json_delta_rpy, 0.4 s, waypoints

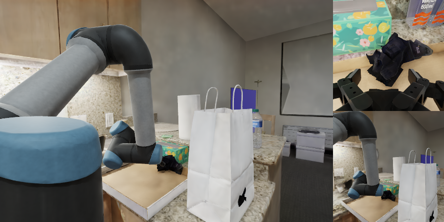R 527 336 57, 69 -15 -71, -21 -98 0, 85. Camera -49 -235 386, 75 66 -8, 66 -75 -2

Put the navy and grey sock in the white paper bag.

{"arm": {"position": {"x": 22.6, "y": -5.3, "z": -26.9}, "rotation": {"roll": 0.1, "pitch": -0.1, "yaw": 0.1}}}
